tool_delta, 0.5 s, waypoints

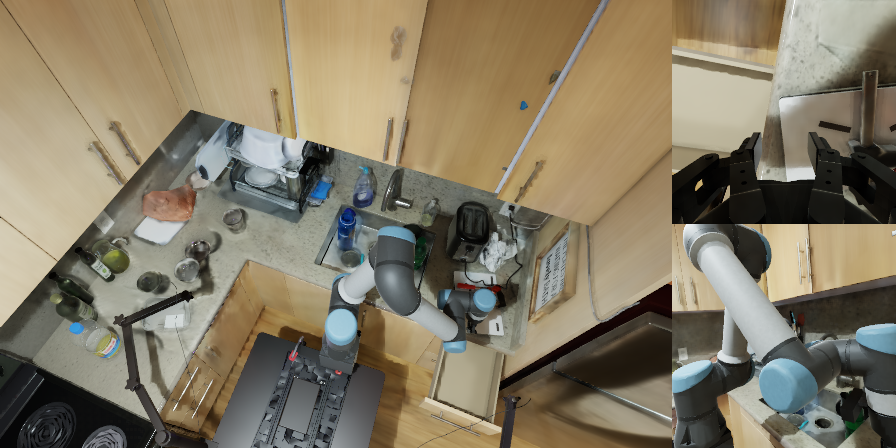R 550 1573 532, 10 99 5, 17 -6 98, 42. Camera 1876, 0 84 54, 100 0 0

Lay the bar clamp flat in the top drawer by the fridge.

R464643526508511490501
